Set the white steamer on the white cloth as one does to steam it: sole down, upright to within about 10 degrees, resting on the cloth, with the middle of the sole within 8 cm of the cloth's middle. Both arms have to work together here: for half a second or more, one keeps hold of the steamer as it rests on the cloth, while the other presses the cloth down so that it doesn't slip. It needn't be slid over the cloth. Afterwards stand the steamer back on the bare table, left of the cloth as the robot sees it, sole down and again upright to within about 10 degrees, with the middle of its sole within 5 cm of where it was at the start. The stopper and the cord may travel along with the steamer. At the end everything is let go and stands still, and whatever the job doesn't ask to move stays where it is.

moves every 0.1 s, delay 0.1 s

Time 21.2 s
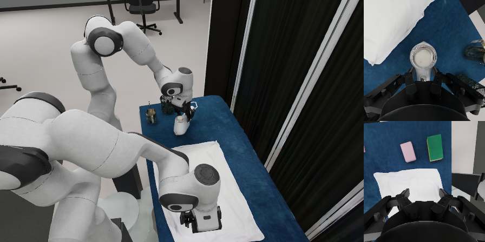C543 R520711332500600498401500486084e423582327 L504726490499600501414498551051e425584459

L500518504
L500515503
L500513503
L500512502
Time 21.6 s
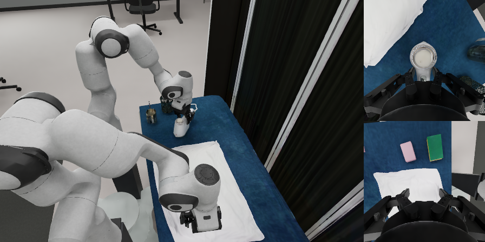C543 R520711332500600498401500486084e422582327 L504731491499600501414498551051e430586459

L501510502
L501510501
L501510501
L501510501
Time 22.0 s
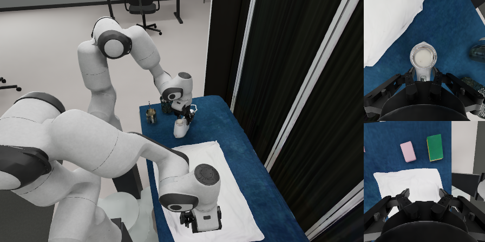C543 R520711332500600498401500486084e423582327 L504733491499600501414499551051e431586459

L500510501
L500510501
L500510501
L500510501
L500510501
L500509501
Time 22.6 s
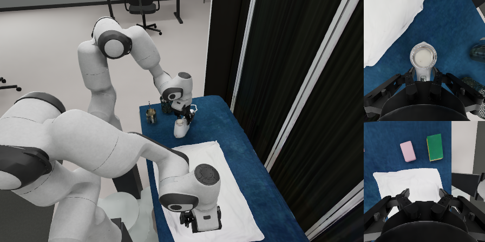C543 R520712332500600498401499486084e423582327 L504733491500600500414499551051e431586460

L499509501
L499509500
L499509500
L499509500
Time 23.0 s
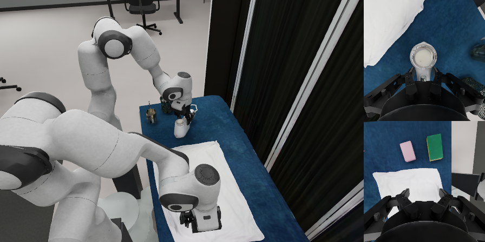C543 R520712332500600498401499486084e423582327 L504733491501600499414501551051e432586460

L499509500
L499509500501500501534
L499509500501500501534
L499509500501500501534
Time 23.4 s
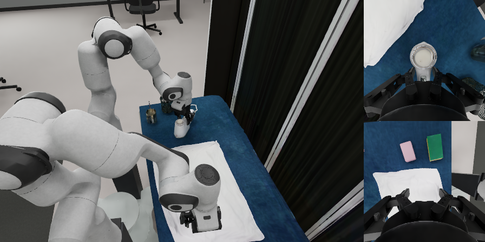C543 R520712332500600498401499486084e423582327 L504733491501600500414501551054e432586460

L498506499500500501527
L499501499500499501518
L500496499499499500510
L501493500
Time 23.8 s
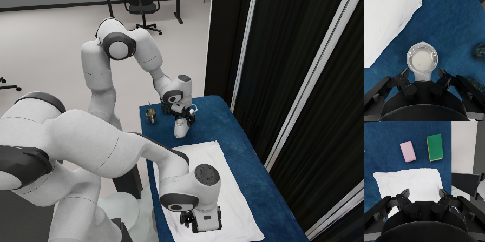C543 R520711332500600498401499486084e423582327 L504737491500600501414499552085e435588460

L500494500
L499495499
L498495498
L497496497
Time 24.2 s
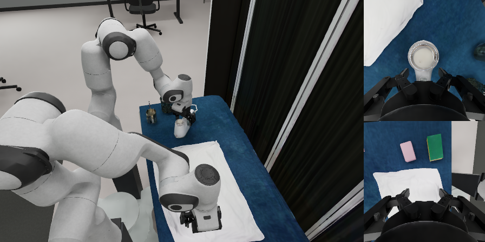C543 R520711332500600498401499486084e423582327 L505736492501600501414500551085e435587460

L496497497
L497499498
L497500499
L497492499
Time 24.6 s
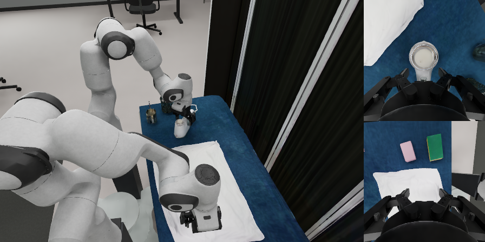C543 R520712332500600498401499486084e423582327 L504735491500600500414500551085e433587460

L498483499
L499467500
L499454501
L499444503
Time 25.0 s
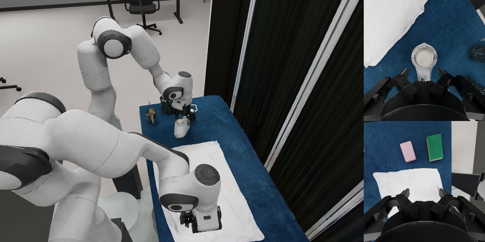C543 R520711332500600498401499486084e423582327 L504730490500600498414500551085e429586459

L499439505
L498440506
L498442506
L498451506503500500500
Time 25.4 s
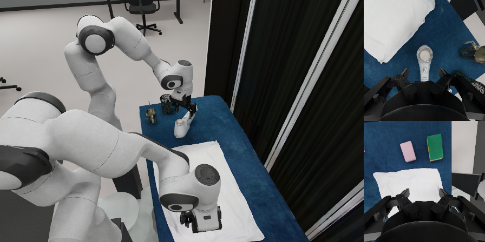C543 R520711332500600498401499486084e423582327 L504714490500600497414502551085e415583458

L499459505503500500500
L499474505503500501500
L499487505503500501500
L500497506504500501500
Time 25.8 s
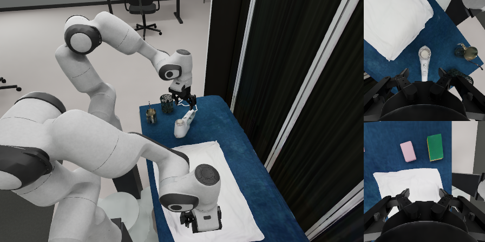C543 R520712332500600498401500486084e423582327 L504701489502600497414503551085e404582457

L500501507504500502500
L500503507504500502500
L501503507503500502500
L501502506
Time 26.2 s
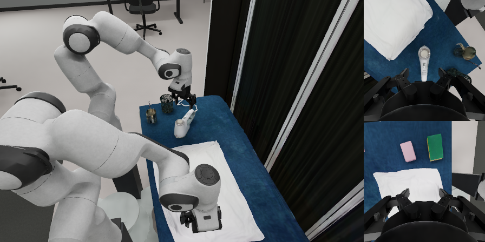C543 R520712332500600498401500486084e423582327 L503701490501600498414502551085e403582457

L502502504
L502502503
L503501502
L502501501
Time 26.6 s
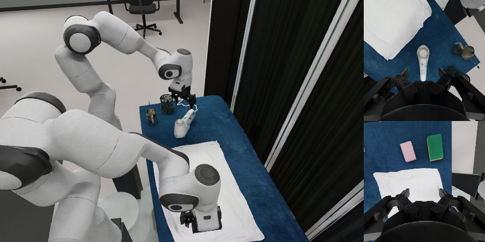C543 R520712332500600498401500486084e423582327 L503701491500600500414500551085e404582457

hold
hold
hold
hold
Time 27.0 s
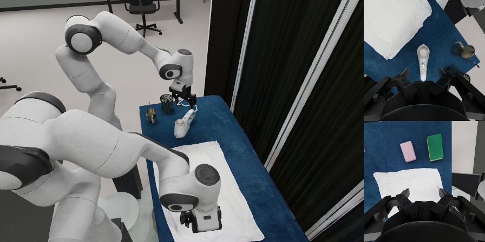C543 R520712332500600498401500486084e423582327 L504701491500600500414500551085e405582457

hold
hold
hold
hold
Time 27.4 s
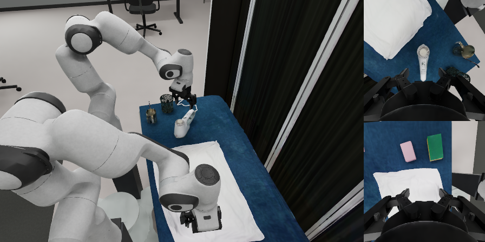C543 R520712332500600498401500486084e423582327 L504701491500600500414500551085e405582457

hold
hold
hold
hold
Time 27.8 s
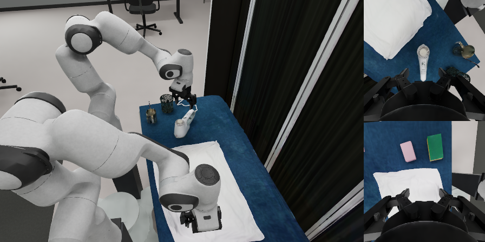C543 R520712332500600498401500486084e423582327 L504701491500600500414500551085e405582457

hold
hold
hold
hold
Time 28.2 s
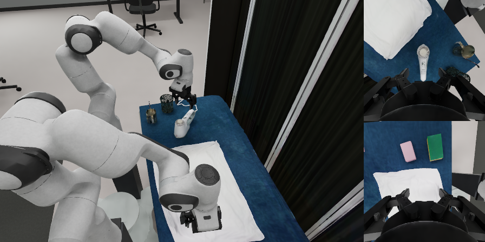C543 R520712332500600498401500486084e423582327 L504701491500600500414500551085e405582457

done
